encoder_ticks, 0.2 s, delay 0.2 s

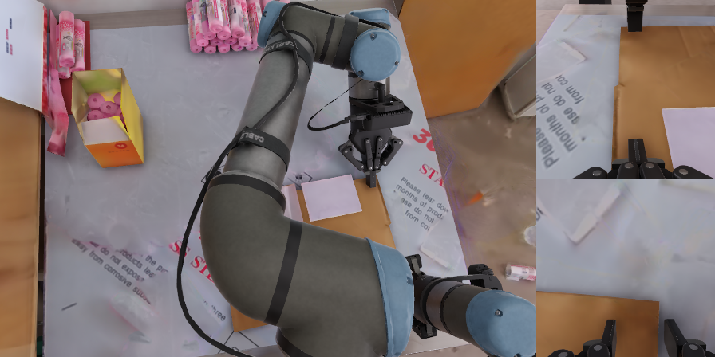R joints -37 -90 -148 -21 82 131, 352 -122 23, 22 4 -97, -96 -19 -22, 43. L joints -106 -154 -40 -122 70 162, 566 -90 21, -76 -14 -64, -18 98 0, 0. Camera 284 197 865, 32 -9 -94, -3 -100 9
1626,1023,370,1807,2980,3538,43,844,301,1589,663,2842,3887,0

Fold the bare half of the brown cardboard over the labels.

1618,1000,377,1824,2981,3530,43,845,301,1588,665,2842,3887,0
